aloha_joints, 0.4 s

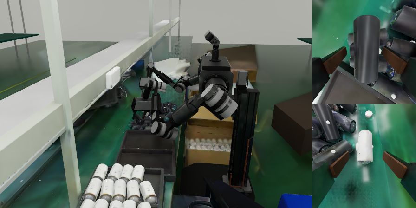R joints 144 -57 -96 -71 71 118 -69, 529 -439 103, 5 59 -81, 100 -9 0, 65. L joints -129 -110 155 -91 -15 106 -16, 506 -1 91, 33 -20 -92, -82 -55 -17, 68. Camera 125 1768 854, 13 -93 -34, -99 -14 0
[-2.258, -1.914, 2.702, -1.592, -0.262, 1.848, -0.288, 0.91, 2.514, -0.990, -1.679, -1.234, 1.247, 2.057, -1.211, 0.88]

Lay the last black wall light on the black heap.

[-2.330, -1.955, 2.654, -1.658, -0.310, 1.977, -0.305, 0.88, 2.514, -0.990, -1.679, -1.234, 1.247, 2.057, -1.211, 0.87]
